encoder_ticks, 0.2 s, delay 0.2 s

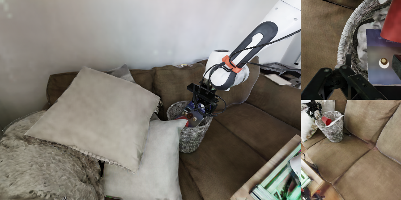R joints 22 17 -6 -141 13 158 90, 458 130 328, -1 6 -100, 100 6 0, 63. Camera 69 722 832, 69 -45 -56, -51 -86 6
2302,2241,1979,441,2198,3850,3077,63

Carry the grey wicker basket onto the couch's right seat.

2351,2185,1935,321,2130,3918,3145,57
